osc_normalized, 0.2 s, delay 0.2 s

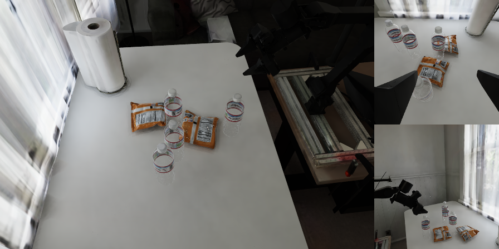R 347 12 278, 79 2 -62, 4 -100 2, 86. Camera 597 693 848, -6 -62 -78, -99 10 0

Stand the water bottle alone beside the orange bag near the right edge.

[-0.093, 0.097, -0.155, 0.011, -0.057, 0.092, -1.00]
